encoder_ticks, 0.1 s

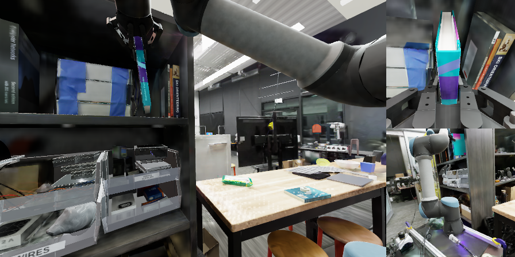R joints -122 -82 53 -95 -147 42, 356 432 695, 88 -18 -45, -14 -98 12, 22. Camera -71 473 459, 89 -45 2, -45 -89 -1
659,1110,2647,965,374,2531,22

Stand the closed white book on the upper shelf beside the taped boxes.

619,1109,2675,881,395,2457,0
